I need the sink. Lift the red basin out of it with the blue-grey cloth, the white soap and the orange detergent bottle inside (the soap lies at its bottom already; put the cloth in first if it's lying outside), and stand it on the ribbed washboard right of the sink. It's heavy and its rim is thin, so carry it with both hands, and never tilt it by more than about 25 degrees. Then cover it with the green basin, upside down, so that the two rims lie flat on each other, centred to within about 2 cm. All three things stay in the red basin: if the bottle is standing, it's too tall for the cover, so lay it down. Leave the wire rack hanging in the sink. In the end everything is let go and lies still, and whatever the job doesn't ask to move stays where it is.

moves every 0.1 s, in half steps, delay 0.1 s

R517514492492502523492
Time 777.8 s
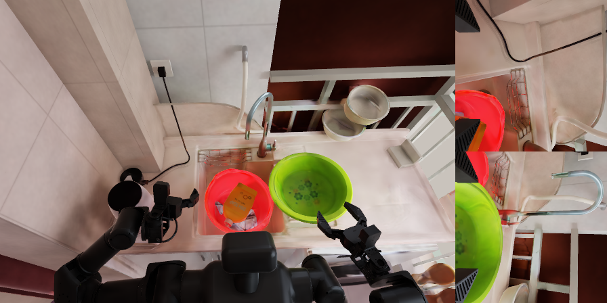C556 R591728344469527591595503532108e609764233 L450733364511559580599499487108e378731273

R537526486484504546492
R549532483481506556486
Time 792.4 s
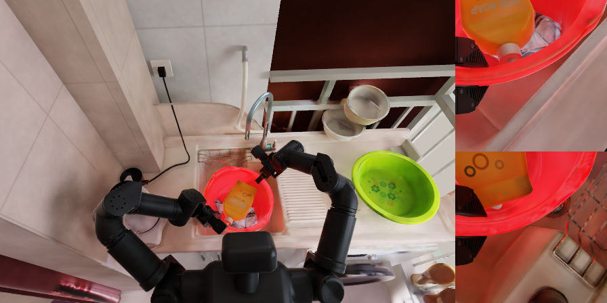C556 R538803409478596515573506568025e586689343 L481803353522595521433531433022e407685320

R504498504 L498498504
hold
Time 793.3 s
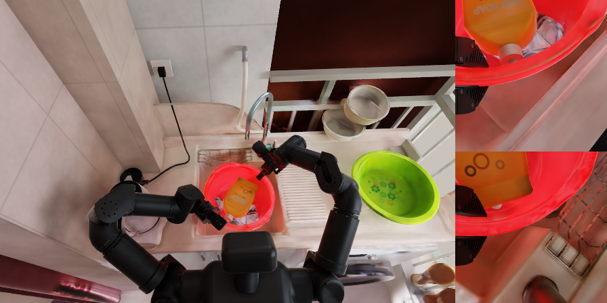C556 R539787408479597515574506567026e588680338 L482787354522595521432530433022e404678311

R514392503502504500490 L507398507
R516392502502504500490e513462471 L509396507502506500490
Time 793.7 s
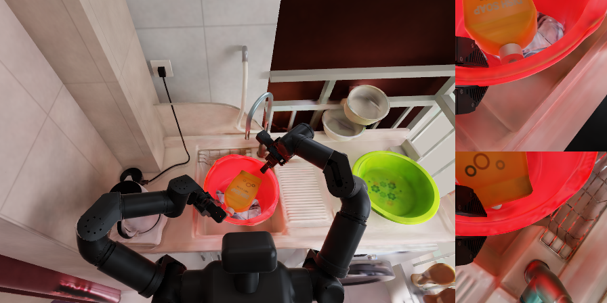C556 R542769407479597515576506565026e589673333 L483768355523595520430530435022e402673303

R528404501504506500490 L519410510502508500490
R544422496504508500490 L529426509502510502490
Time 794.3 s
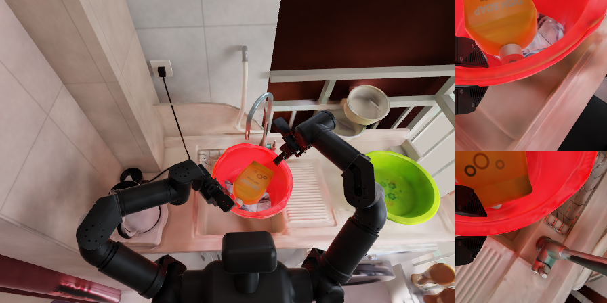C556 R562750403482597517583506556026e600667323 L497749357525595518424531443022e412665305

R600494476498514500490e567514466 L579494505498516500490
R607498484500514500490 L584498514498516500490
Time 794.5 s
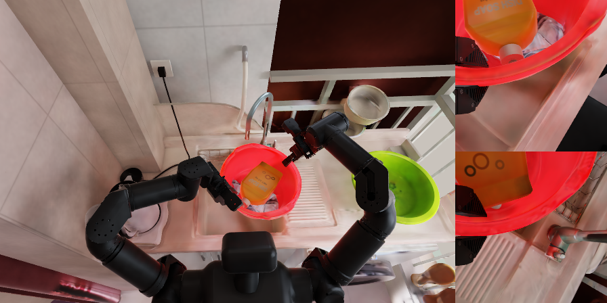C556 R569750401482597517585506553026e605668320 L503749358526595516422531446022e417664308

R610496490500514500490 L588500522498516500490
R610498496500516498490 L591502528498516500490
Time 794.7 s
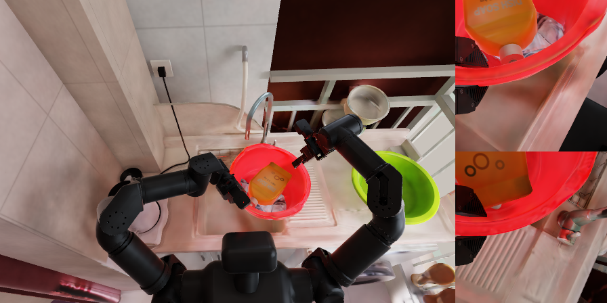C556 R584750399484597518588506547026e612670317 L515749361527595514418530451022e427664315

R608498500500516498490 L589502532496516498490
R603500504498514500490 L586502536496514498490
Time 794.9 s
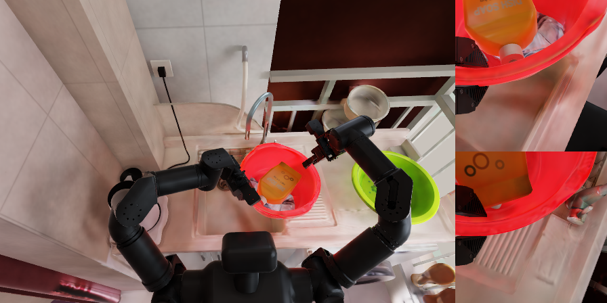C556 R592750399485597518590506543026e614671315 L522749363528595512416530454022e433665319

R601500507498514500490 L584504538498514500490
R593506509498512498490 L578508539496514500490
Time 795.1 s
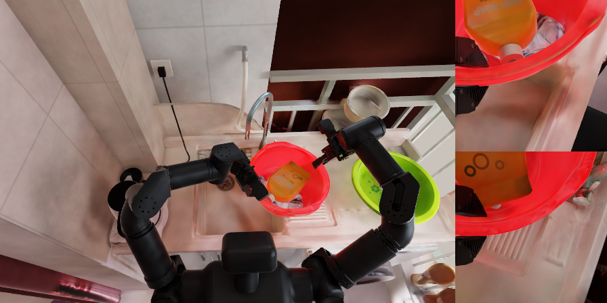C556 R603749400486597518592506539026e617673314 L531749367529595510414530458022e441668324

R585512508496512498490e498502504 L572512537494512499490e562558556
R573516509496510498490e491500511 L562516534496510498490e551564551
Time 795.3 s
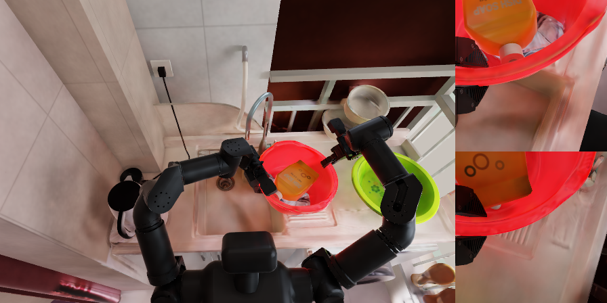C556 R611751400486597517593507535025e617673315 L538750371529595507413529461022e447673329

R569516510496510496490 L559518529496510496490
R549522507498506496490 L542520520496506498490
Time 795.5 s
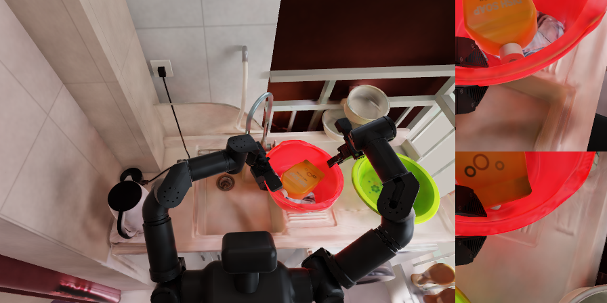C556 R619752401487598516595507532025e617674316 L544752374530595505412530464022e452678333

R531526505 L527524511
R516526502 L513524505e506534520
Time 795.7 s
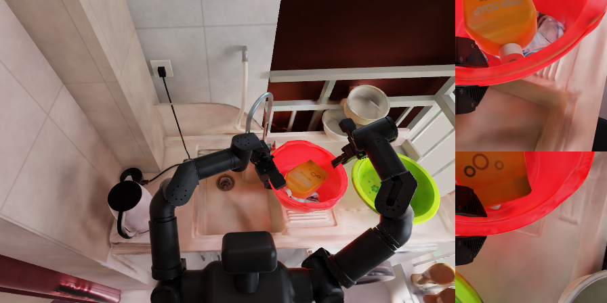C556 R622754402488598516595506531025e617675316 L547754375531595504412530464022e456681335

R508524501 L506522503e496536518
R502520500 L502516498
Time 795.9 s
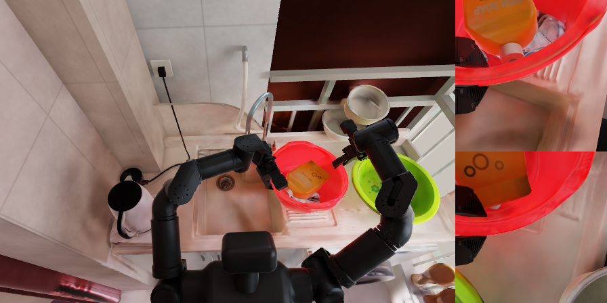C556 R623756402488598517595506531025e618676316 L549756376530595504411530465022e456684337

R500518500 L498514498
R498514498498500500528 L494514501498502502531
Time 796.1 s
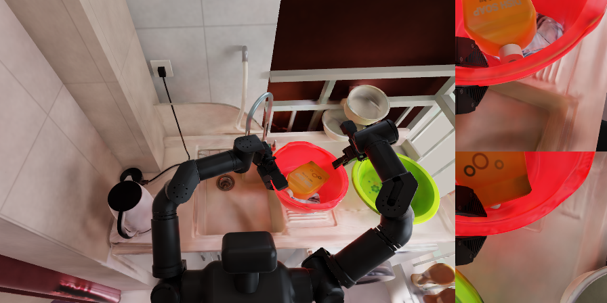C556 R624757402489598517595506531026e618677316 L549756376532595504412531464022e456685337

R496512496496500500528 L492514501498502502531e493524511
R492510497498500502524 L494514497498502502527e493520511
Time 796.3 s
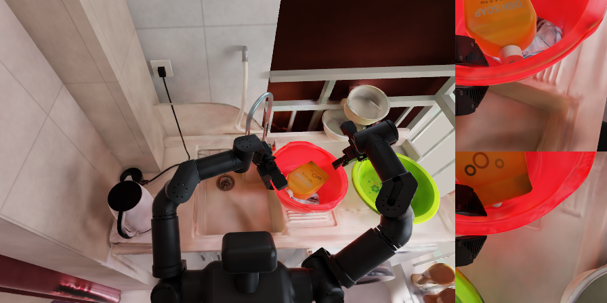C556 R625758403490598517595504530046e618677317 L548757377531595505412530464045e455687338

R487508495498498502511 L503510486498504500511
R485508495e494494503 L501510488
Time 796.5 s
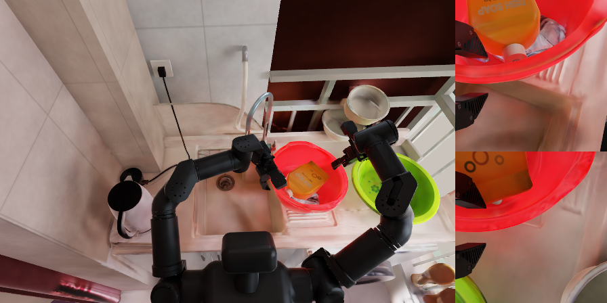C556 R625758402490598517595504530051e618677317 L548757377531595504412530464051e454687339

R486506497e492494503 L501508492
R494504497 L501506494
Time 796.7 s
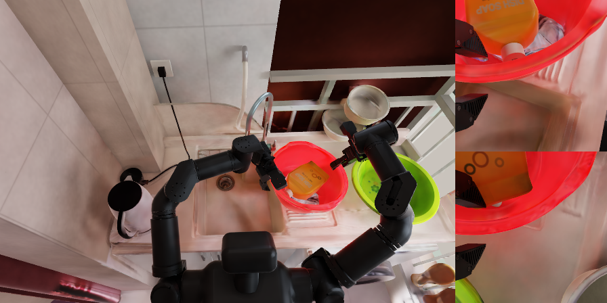C556 R624758402490598517595505530052e618676317 L548757376531595504412530464052e455687339

R494502499 L499506494
R494502499 L500504496
